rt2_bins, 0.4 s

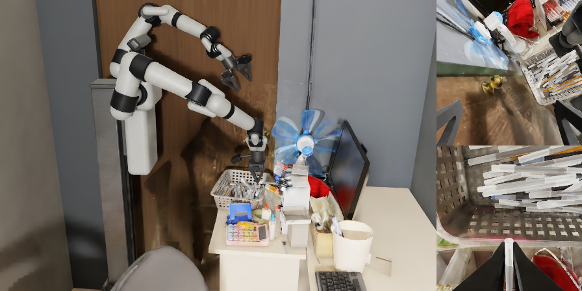R 472 -6 121, 4 0 -100, 11 99 0, 7. L 399 144 492, 56 -1 -83, -52 -78 -34, 89. Camera 497 -1751 909, -10 93 -34, 99 11 0

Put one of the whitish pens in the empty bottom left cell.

0 125 130 145 123 75 129 242 128 128 128 128 128 128 2
